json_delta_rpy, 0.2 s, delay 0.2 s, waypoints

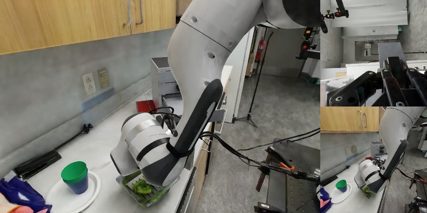R 427 5 209, -30 -95 1, 4 -3 -100, 20. Camera 241 512 545, 53 -70 -47, -80 -59 -3

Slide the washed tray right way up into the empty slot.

{"arm": {"position": {"x": 28.0, "y": -22.7, "z": -6.7}, "rotation": {"roll": 0.4, "pitch": -0.1, "yaw": -0.2}, "grip": 0.00}}
